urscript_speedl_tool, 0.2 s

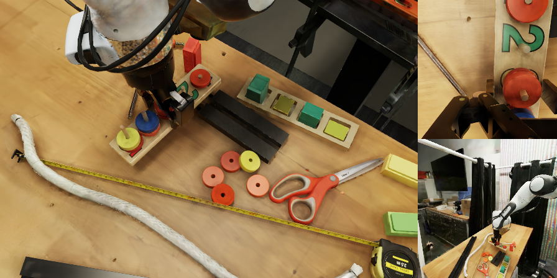R -75 506 312, 7 100 1, 74 -4 -67, 53. Camera 555, 0 89 46, 100 0 0

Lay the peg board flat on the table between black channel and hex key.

speedl(in_tool([0.002, -0.002, 0.051, 0.06, -0.05, -0.92]), a=5)
rq_move(213)
